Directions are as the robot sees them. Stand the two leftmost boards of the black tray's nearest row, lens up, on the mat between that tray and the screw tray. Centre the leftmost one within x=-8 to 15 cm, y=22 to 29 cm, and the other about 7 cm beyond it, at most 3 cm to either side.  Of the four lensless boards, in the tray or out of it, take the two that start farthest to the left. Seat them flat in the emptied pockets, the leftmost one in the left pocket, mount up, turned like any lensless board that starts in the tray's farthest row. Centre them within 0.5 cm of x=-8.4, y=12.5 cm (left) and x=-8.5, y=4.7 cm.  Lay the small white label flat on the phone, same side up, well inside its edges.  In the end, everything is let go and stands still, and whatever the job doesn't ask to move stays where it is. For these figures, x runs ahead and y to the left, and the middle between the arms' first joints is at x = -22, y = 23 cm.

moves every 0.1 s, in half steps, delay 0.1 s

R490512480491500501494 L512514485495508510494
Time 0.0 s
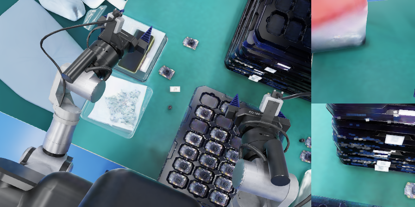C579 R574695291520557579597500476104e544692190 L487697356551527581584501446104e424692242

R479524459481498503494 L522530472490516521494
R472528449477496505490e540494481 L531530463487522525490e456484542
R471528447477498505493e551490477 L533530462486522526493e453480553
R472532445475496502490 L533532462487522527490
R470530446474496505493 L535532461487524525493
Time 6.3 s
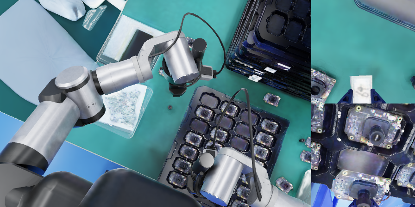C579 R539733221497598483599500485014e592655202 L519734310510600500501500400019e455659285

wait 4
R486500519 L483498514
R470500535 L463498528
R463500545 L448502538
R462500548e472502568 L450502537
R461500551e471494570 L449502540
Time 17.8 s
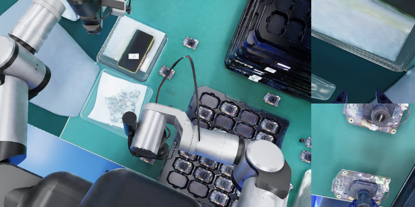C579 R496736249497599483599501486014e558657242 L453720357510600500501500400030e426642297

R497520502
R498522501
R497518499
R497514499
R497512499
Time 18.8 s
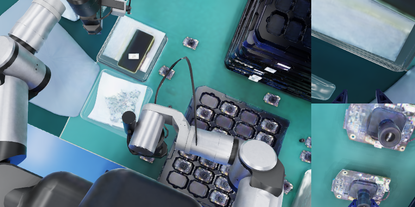C579 R495743249497599483599501486014e555659242 L453720357510600500501500400030e426642297

hold
hold
R499502498500500500514
R500500500500500500513
R500500500500500500510
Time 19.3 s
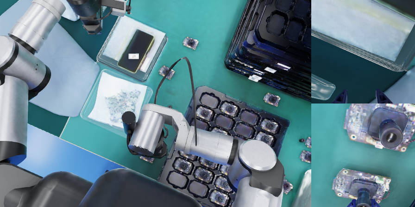C579 R495743249497599483599501486025e555658242 L453720357510600500501500400030e426642297

hold
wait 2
R498476501
R498452501
R506450525506494501500
R514460544511486502500
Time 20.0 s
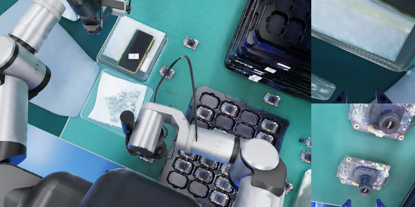C579 R495736251497599484599501488025e556656243 L453720357510600500501500400030e426642297

R521478558517484504500
R521494563518482503500
R522500564518482503500
R521500567517484504500
R524502568517484504500
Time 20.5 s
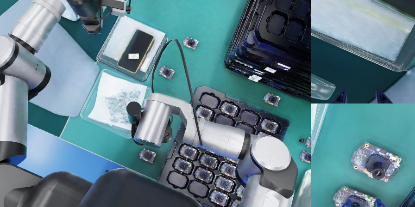C579 R500734266495600499600506505025e560651244 L453720357510600500501500400030e426642297

R521500567519484504500e516500492
R523500566519484504500e515502490
R521502563515484505500
R523502566517484504500
R523500566518484503500
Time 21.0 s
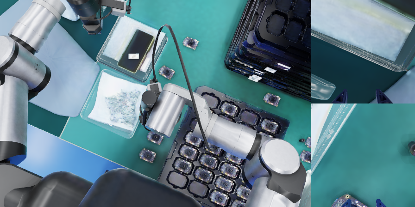C579 R504735283489598514597508524025e563650243 L453720357510600500501500400030e426642297

R523500566517484504500
R523500566518484505500
R526500567518484505500
R524502563517484504500e508512490
R525502565517484504500e504514491
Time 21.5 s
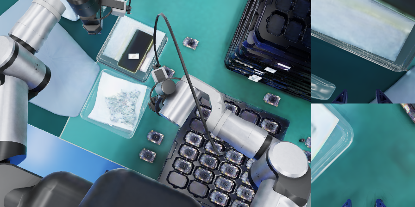C579 R510735301482594527591506541025e566650241 L453720357510600500501500400030e426642297

R521502563517484504500
R521500558515486505500
R519500548512490504500
R519502540511492502500
R510502522506496501500
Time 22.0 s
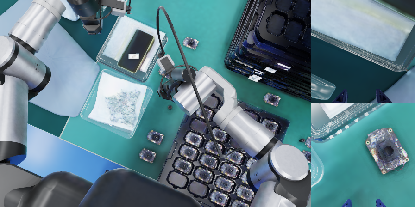C579 R514735314474589536584502555025e566651240 L453720357510600500501500400030e426642297

R508500516503498501500
R503500519506494501500
R508500521506496501500
R505500516504496502500
R504500514
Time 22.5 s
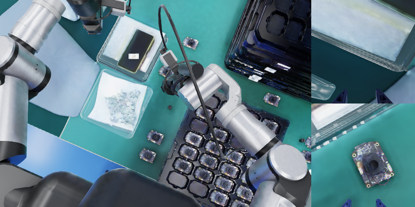C579 R515735319472588539581501558025e566652241 L453720357510600500501500400030e426642297

R505500511503498501500
R503498512504498502500
R503498512504498502500
R506500510
R503500505
